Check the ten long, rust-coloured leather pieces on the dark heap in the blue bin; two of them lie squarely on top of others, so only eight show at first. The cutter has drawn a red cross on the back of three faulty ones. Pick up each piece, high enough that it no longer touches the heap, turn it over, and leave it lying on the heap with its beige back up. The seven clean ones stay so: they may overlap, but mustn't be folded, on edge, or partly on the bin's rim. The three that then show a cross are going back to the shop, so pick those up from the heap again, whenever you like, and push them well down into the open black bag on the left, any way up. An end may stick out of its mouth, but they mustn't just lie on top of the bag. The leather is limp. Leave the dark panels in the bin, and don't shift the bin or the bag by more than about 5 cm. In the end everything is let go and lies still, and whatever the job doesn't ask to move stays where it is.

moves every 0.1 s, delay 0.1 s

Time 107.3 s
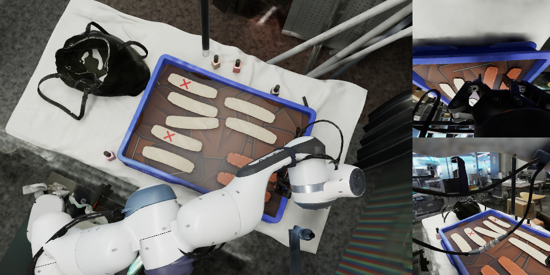C578 R556798280460590516460499408063e473702236

R494497498
R492498498
R490501498
R489505498
R491508499
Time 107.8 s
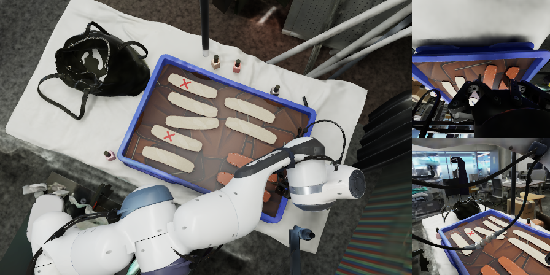C578 R556796280462591517459501409063e472699235

R495508500
R499505501
R501501501
R503499501
R503499500
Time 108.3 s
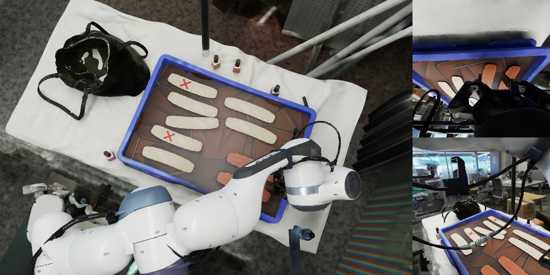C578 R554798279461590518459500409063e471698235

R503499500
R503499500
R503499501
R503499501
R502500501
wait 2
R500502500
R500502500
R500508500
R501513500
R501516500
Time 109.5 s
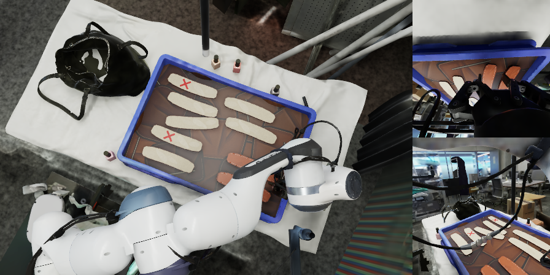C578 R555798279461590518459500409063e472698235

R502516500
R504512500
R504510500
R505509501
R504510501
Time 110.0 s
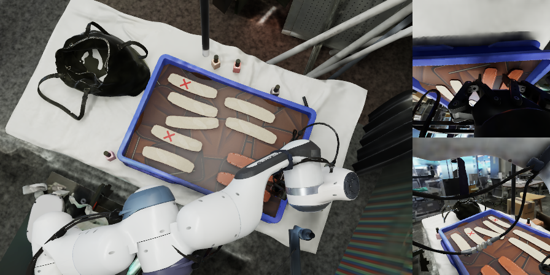C578 R554802279460590517459499409063e473701235

R504509501
R504508501
R504507500
R504505500
R504504500
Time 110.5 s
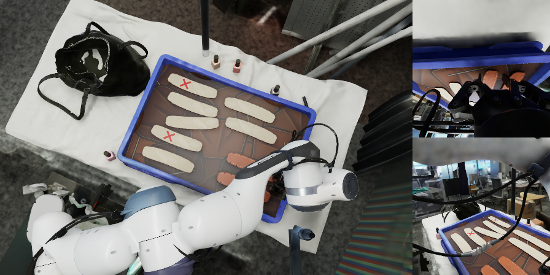C578 R554804279460590517459499409063e473702235

R503503500
R503503500
R503502500
R501502500
hold
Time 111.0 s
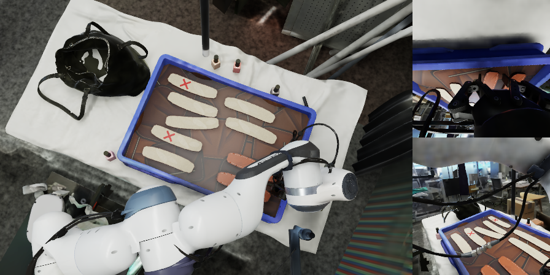C578 R555805279461590518459500409063e473702235

hold
hold
hold
R499499500499500500463
R499499500499500500463
R500500500499500500466
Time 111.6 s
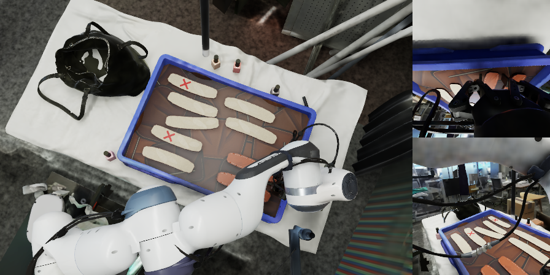C578 R555805280461590518459500409055e473702235

R498501499499500500476
R497502499499500501484
R497502499499500501484
R497502499499500501484
R497502499
R497502499
R497502499
R497502499
R498490499498500498490
R498478499497500496490
R499457498496500492490
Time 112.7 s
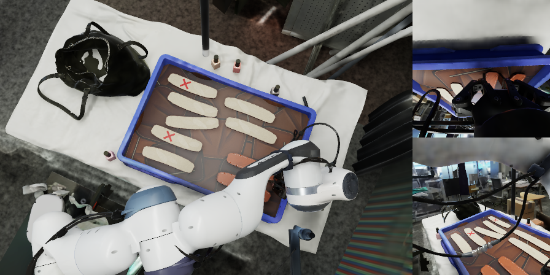C578 R556804280462591517460500409041e473701235

R499438497494501489490
R498423495493502486490
R496417494492502484490
R494418492491502482490
R492421490490503481490
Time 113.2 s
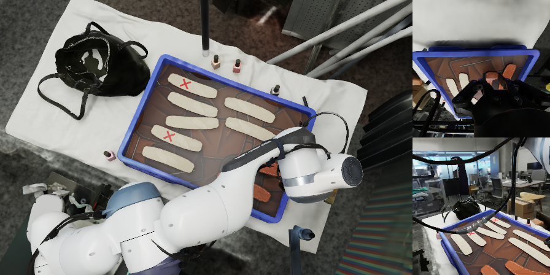C578 R559784281476596511461501408041e465690236

R490433488491502481490
R489443486492500483490
R489457485494500486490
R490468484495500489490
R491478486497500492490
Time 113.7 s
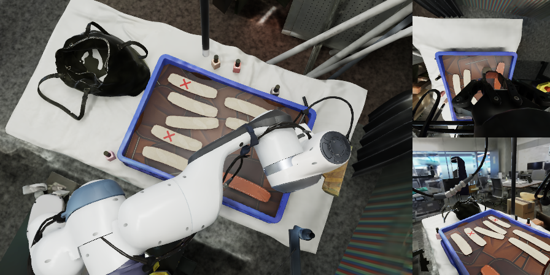C578 R559762280497600501464500407041e451676236

R492485488498501494490
R493490490499502496490
R494493492499502497490
R494494493499502498490
R495494494499502498490
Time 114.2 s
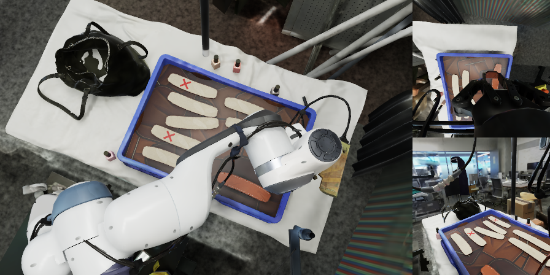C578 R559759278502600499466500406041e447672234

R495494495500503498490
R495493495500503498490
R495493495
R496495496
R497497498
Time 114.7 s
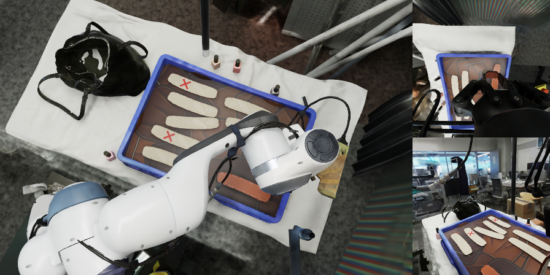C578 R558757277504600498464500407041e445671234

hold
R501502501
R502502501
R502502501
R503501501
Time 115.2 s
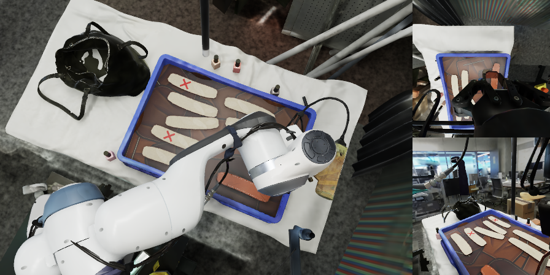C578 R557757276504600498463500407041e443670233

R503501501
R503501501
R503501501
R503501501
R503501501
R500513502499500497490
R497525503497500494490
R488536505496500490490
R477542507495500489490
R471539507495500489490
R461532507496500490490
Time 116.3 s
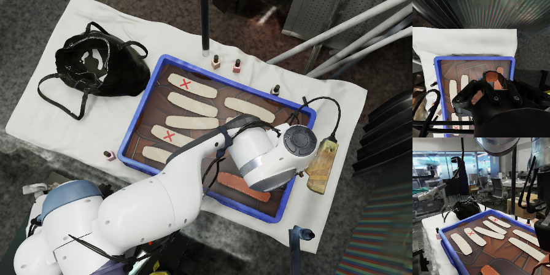C578 R558766278513599495464500407041e443670235

R455525506496500489490
R454519505497500490490
R450516505497500490490
R449515505497501490490
R451514505497501490490
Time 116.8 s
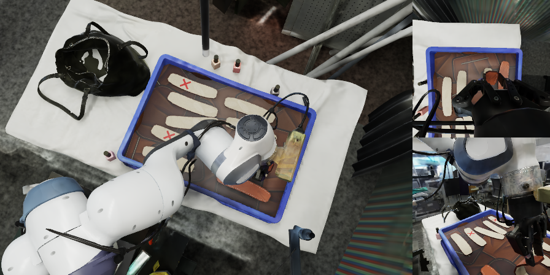C578 R545779285527596489464499407041e436667236

R450515506497501490490
R450516506497501490490
R453515505497501491490
R454516505498500492490
R455517505498500492490
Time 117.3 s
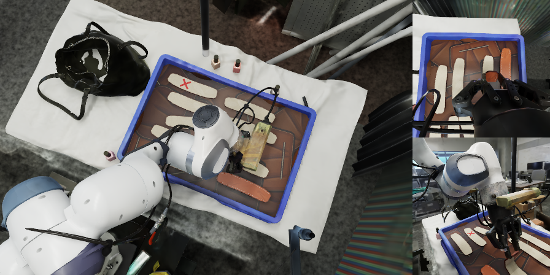C578 R530787290539591484464499407040e430665237

R458517505499501493490
R464515503499501494490
R470512502500501496490
R480507498500501497491
R488503496
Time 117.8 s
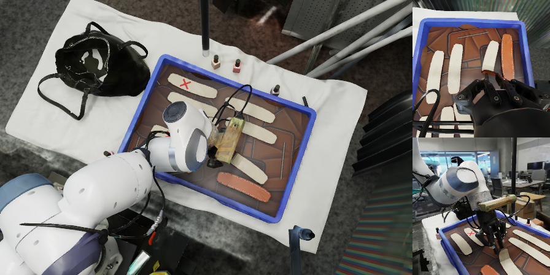C578 R517794294545587482464499407026e427665239

R494499494500501499537
R496498494500500499537
R497497495500500500534
R497497495500500500525
R497497495500500500516
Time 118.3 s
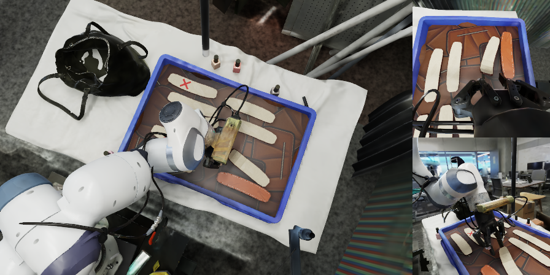C578 R516795294546587482464499407051e427665239

R497497495501500500507
R497497495
R498497496
R499498497
hold
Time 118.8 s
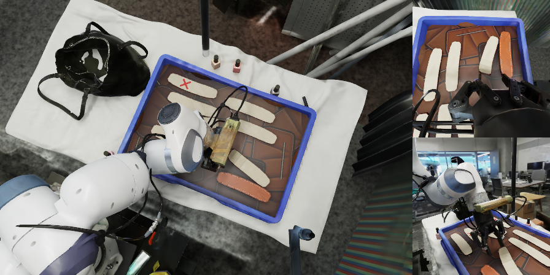C578 R515795293546587482464500407063e426664238

hold
hold
hold
R500498490499501500500
R498495479
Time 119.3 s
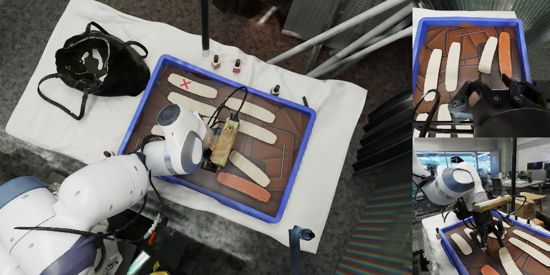C578 R515794292546587482464500407063e425664237

R498495479
R497496476500502500500
R496497477
R496499478
R496500481
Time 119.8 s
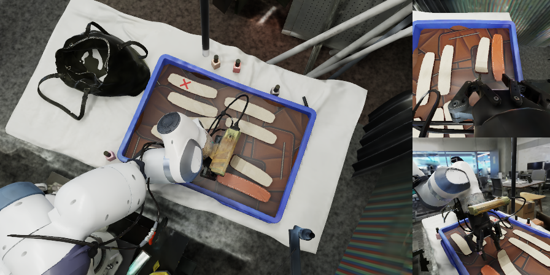C578 R515794285546587481462500408063e424662234

R497501485500501500500
R497502488
R498502490
R499503491
R500502492
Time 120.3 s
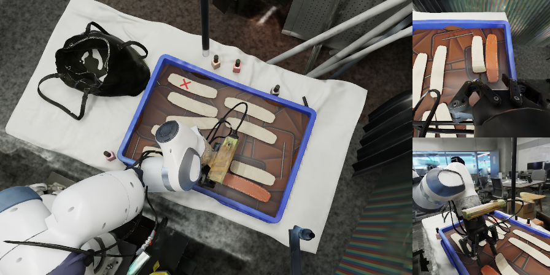C578 R514795280545587481461500408063e422662232

R500502493
R500502493
R500501495
R501500497
R501499498
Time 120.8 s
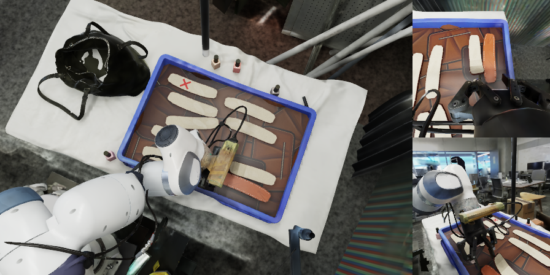C578 R513796278545587481461500408063e423662231

R501498499
R501498499
R501498499
R501499499
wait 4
R501500503
R502501506
R504502509
R505503512
R505503513
R506504515
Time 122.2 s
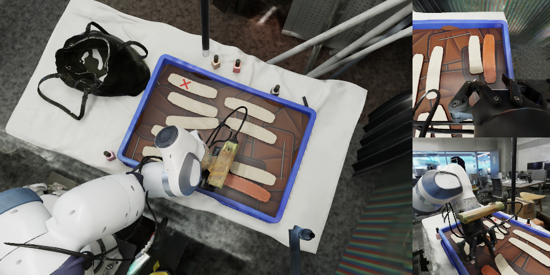C578 R514796277546587481461500408063e422661231

R506505516
R507507516
R507508517
R507509517
R506509515
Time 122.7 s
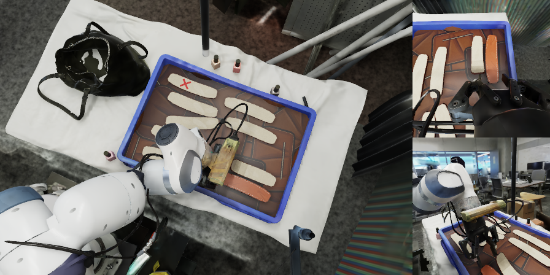C578 R514795280546587482462501408063e423662232

R505508512
R504508510
R503507509
R503506508
R503506508
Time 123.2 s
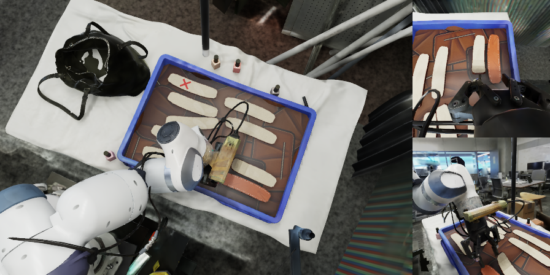C578 R515796281547587482462501407063e424662233

R502506507
R502505505
R501503502
hold
R500499498
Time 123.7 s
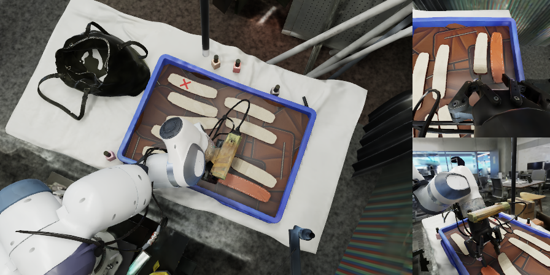C578 R516798284545587481461500408063e426663235

R500498498
R499497498
R499498498
R499498498
R499498498
R499498498
R499498498
R497500501
R494502504
R489503507
R485503509
R485503507
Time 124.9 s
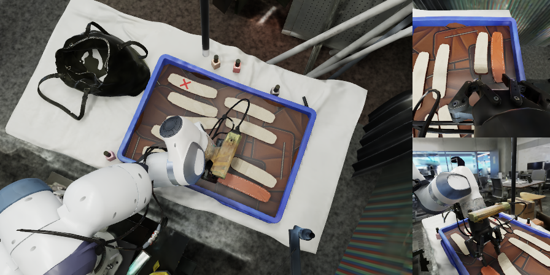C578 R515798285545587481461500408063e426664236

R485503505
R485502503
R486500502
R486499502
R486498501
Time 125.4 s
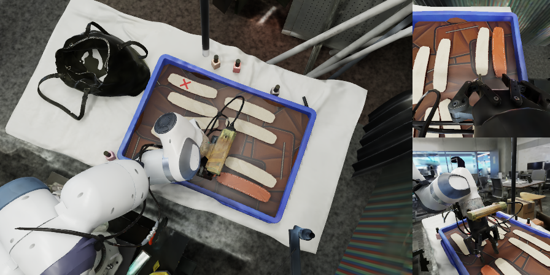C578 R512799287545587481462499408063e425663237

R485498501
R486498500
R489498500
R491499499
R493499499
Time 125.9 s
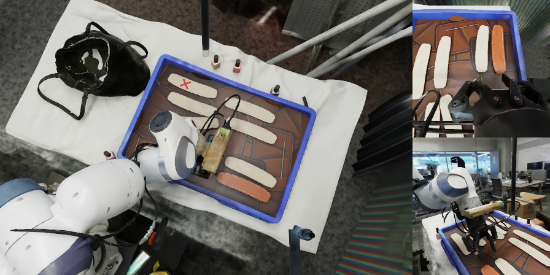C578 R509799288546587481462499408063e424663236

R494500499
R494500499
R495499499
R496499499
R498499499
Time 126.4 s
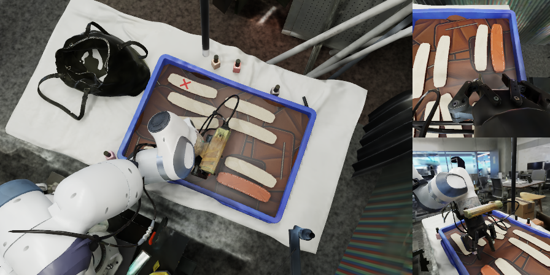C578 R508799287545587481461500408062e423663236

hold
hold
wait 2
R505498493
R510496486500501500500
R515495478
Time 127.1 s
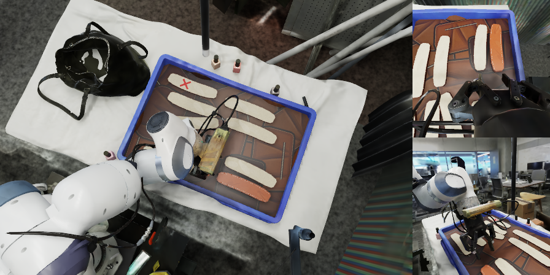C578 R507798287545587480461500408062e423662235

R517495474
R514496478
R512501482
R510505487501496500500
R510508490501496500500
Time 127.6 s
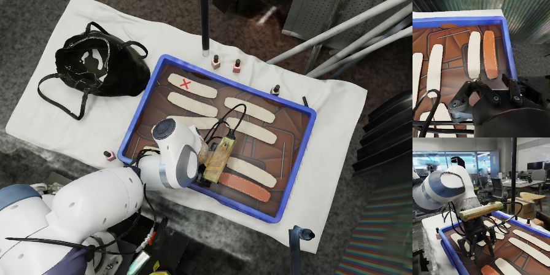C578 R511797280545587478457499410062e423662233

R510509491501496500500
R508511495501496500500
R507513498501497500500
R506515500501497500500
R507514501
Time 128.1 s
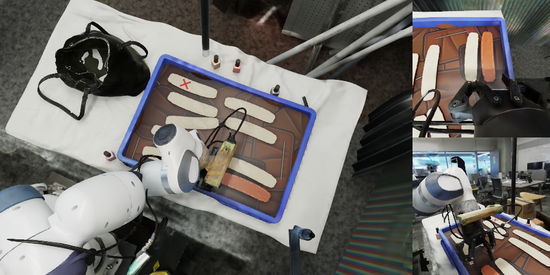C578 R512798277545586478458499409062e423662233

R507514501
R508513502
R508511502
R508510502
R508509502
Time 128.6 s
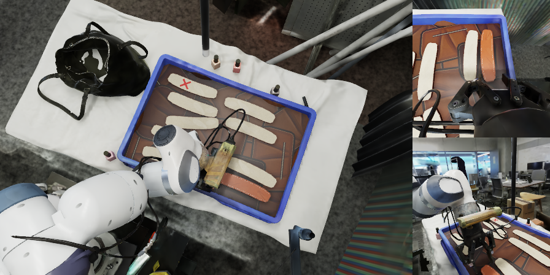C578 R511800277545586478459498409062e424662233

R509508502
R509508502
R508507502
R507505502
R505502503
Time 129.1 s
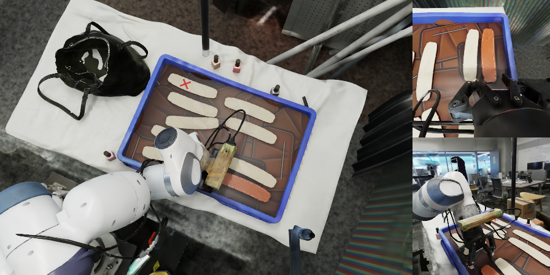C578 R512802277545587480460500408062e426663234

R503500503
R501499502
hold
hold
hold
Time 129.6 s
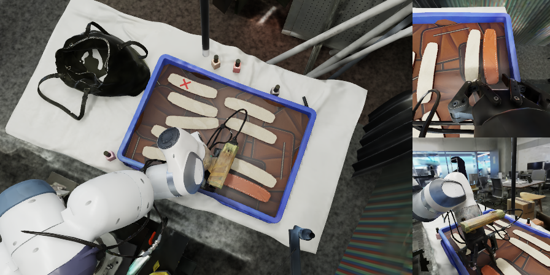C578 R514803277546587480460500408062e427664235

R498499500
R498499500
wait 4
R498499500500500500463
R499499499500500500463
R499499499500500500466
R499499499500500500476
R499499499500500500484
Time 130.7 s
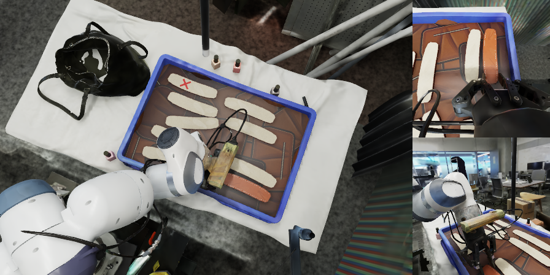C578 R514803277546587480460500408041e427663235

R499499499500500500484
R499499499500500500484
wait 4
R498487499501500502490
R498475499502500504490
R496456500503500508490
R495440500504500510490
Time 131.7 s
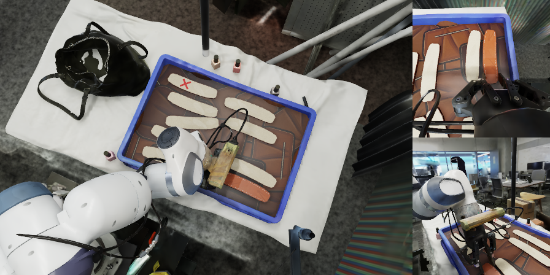C578 R513800278544588481460501408041e424662233

R492430499504499512490
R488427500504498512490
R483428502504498513490
R481430506505497515490
R477438516506497517490
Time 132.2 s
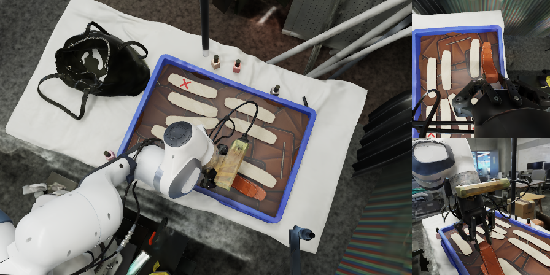C578 R511775278532594486458501409041e411658221

R475446524508497519490
R481463537507497517490
R487477546505496515490
R493488549504496512490
R498496553502496510490
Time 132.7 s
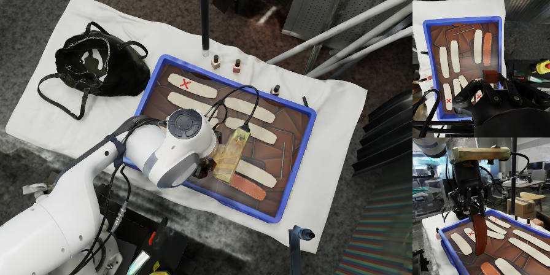C578 R503758284517598494459502409041e404658215

R502500556502496509490
R504501555501497509490
R504502552501497508490
R505502547500497507490
R504502542500497506490
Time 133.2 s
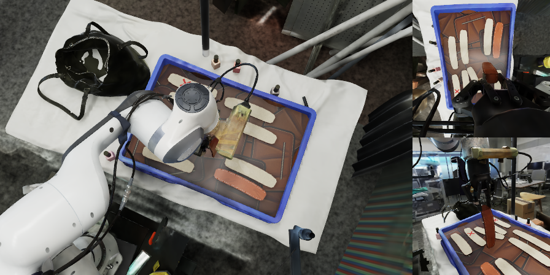C578 R501756301510599498461502408041e410658223

R504502535500498505490
R503502530500498505490
R502502526501499505490
R502502524501499505490
R501502523501499505490
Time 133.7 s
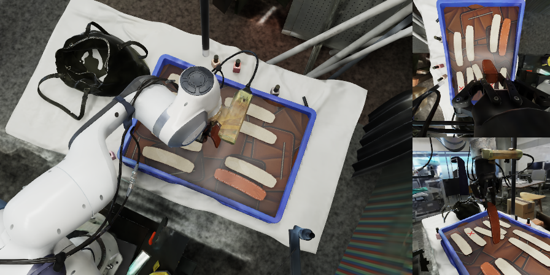C578 R501756310508600498463501407041e414659228

R501502522500499504490
R501502522500499504490
R501503522500499504490
R501503519500499504490
R501503516500500504490
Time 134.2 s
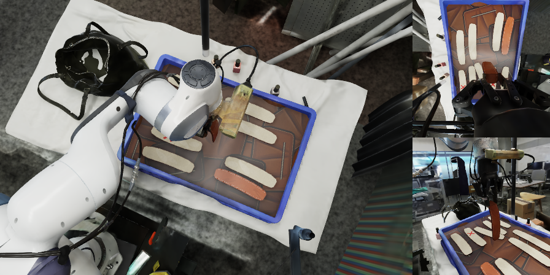C578 R501756313507600498463501407041e416660230

R501503514500500504490
R501503513501500504490
R500502512501500504490
R500502512501500504490
R501502510500499503490
